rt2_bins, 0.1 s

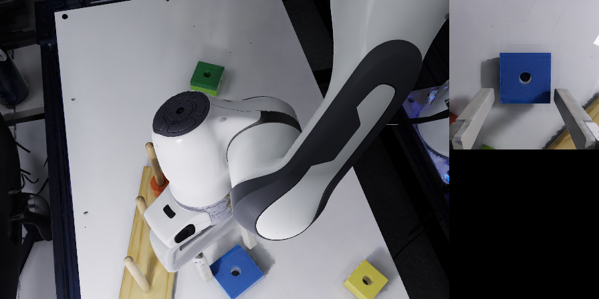R 516 159 49, -11 23 -97, 91 41 -1, 77. Camera 575 371 815, -12 -47 -87, -97 24 0

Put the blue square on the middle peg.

0 128 128 128 128 128 128 0
